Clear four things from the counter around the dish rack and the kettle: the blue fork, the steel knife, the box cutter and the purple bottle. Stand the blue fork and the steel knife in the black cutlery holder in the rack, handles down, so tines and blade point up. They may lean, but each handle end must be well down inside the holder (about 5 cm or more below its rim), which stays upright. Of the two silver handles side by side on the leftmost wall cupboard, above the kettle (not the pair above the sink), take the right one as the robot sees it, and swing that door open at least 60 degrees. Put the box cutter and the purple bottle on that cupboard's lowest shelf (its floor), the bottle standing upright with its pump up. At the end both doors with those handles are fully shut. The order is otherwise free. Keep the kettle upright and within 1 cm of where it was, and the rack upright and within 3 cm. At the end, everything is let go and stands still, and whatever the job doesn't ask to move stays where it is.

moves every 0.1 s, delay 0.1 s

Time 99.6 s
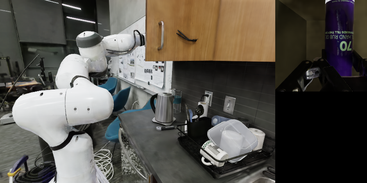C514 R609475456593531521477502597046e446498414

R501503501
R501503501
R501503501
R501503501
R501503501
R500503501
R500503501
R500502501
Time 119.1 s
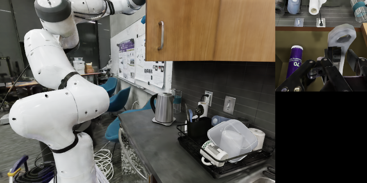C514 R551468465556579526458500591037e426472387

R502501498
R501502498
R500502498
hold
hold
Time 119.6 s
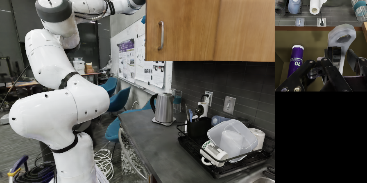C514 R551469465556579525459500591037e427472388

hold
hold
R500500498
R501500498
R500500498
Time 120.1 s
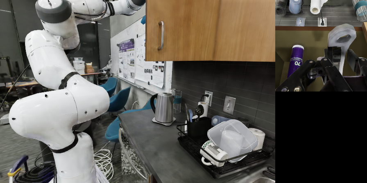C514 R551469465557579524460501592037e426472388

hold
hold
hold
hold
hold
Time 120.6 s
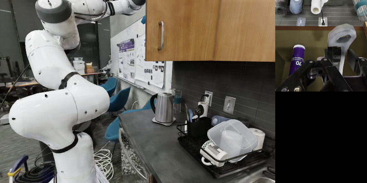C514 R552469464557579524461501592037e427473389

hold
R511507506500500502490
R524513512500500503490
R524513512
R532513517500499503490
R536509522501498504490
R533505524502497504490
R535504526503497505490
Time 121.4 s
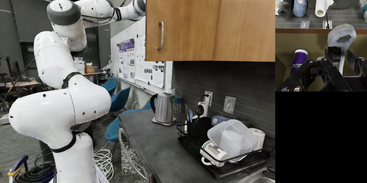C514 R563479467555582517463505593037e435474394

R535502527504497505490
R529497526505496505490
R529496527505496506490
R529496529505496506490
R524492527506496505490
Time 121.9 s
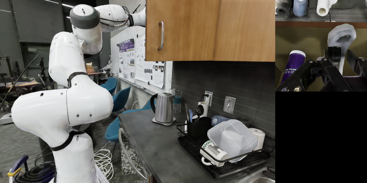C514 R577488472551585515463506593037e451477399

R526492527506496504490
R525491527505497503490
R520489526504497502490
R518490524504498500490
R514490523504498499490
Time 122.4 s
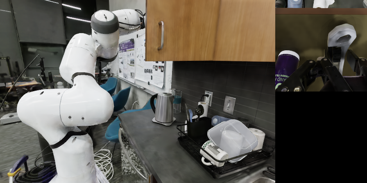C514 R588494476545588516462503593037e467482400

R509488522504498498490
R502482520504497498490
R498480518505497498490
R495481517506497499490
R495484516506497499490
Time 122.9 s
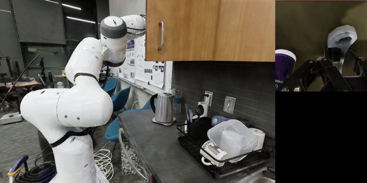C514 R592498478545588514463505593037e474486401

R495484516506497499490
R495487516506497499490
R495490516506497499490
R495493516506497499490
R495494516506497499490
R494494515506497499490
R494494515506497500490
R493494514505497500490
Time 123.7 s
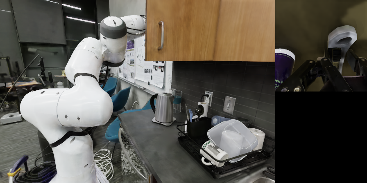C514 R593498478546587515463504593037e473486402

R493494514505497500490
R493494514505497500490
R493494514505497500490
R493493514505497500490
R493494514505497500490
R493494514505497500490
R493493514505497500490
R493493514505497500490
R493493514505497500490
R493493514505497500490
R493494514505497500521
R493493514505497500521
R493493514505497500521
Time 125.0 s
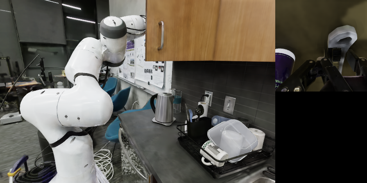C514 R593498478546587515463504593044e473486402

R492493514505497500514
R492491513504497500500
R492491512504497500500
R492491511504497500500
R492491511504497500500
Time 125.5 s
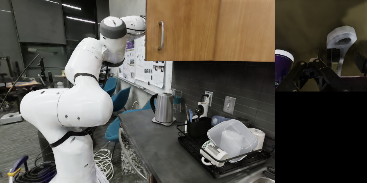C514 R593499480546587516462503593058e473486402

R493490509504497500500
R494490507503498500500
R496490505503498500500
R498490502
R497481498
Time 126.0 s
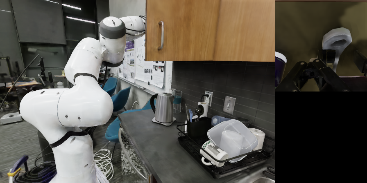C514 R591499482546587518461501592058e472486402

R496473494
R490465491
R485461488
R474463483499500499500
R466467479499500497500
